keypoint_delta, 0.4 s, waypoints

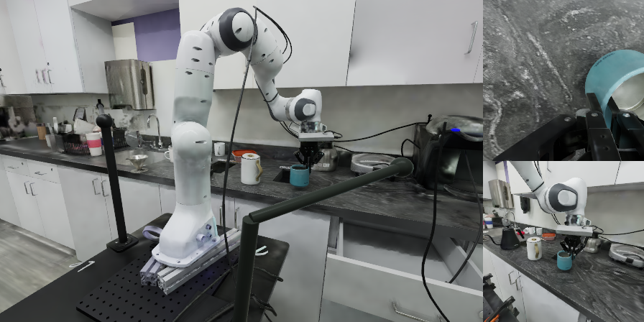R 301 299 960, 3 100 -2, -99 4 11, 9. Camera 389, 0 26 97, 100 0 0

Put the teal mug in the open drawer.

R571494341484502498503500498
